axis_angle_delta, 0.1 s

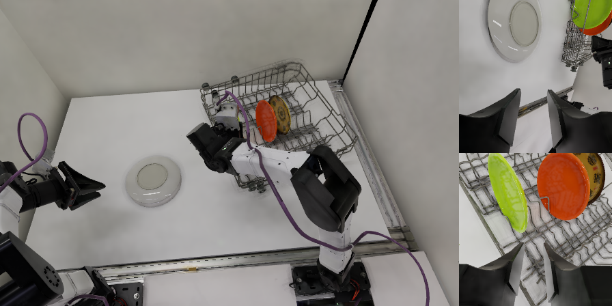R 406 -91 143, 84 -38 -38, -31 -92 22, 27. L 254 313 166, 58 -58 -58, 23 -57 79, 39. Camera -118 -34 846, 56 -3 -83, -8 -100 -2

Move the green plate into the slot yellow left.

right position: 0.1 0.2 -0.6; rotation: 0.04 0.90 0.43 0.9; gripper: 2.6
left position: 0.0 0.0 0.0; rotation: 0.86 -0.41 -0.31 0.1; gripper: 4.0
